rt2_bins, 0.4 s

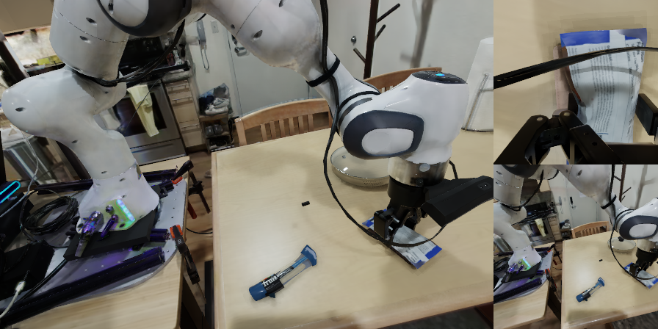R 626 -275 22, -2 -2 -100, -97 -23 2, 61. Camera 304 -588 494, 6 84 -54, 97 -17 -16

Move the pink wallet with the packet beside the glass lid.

0 128 128 127 128 127 129 197
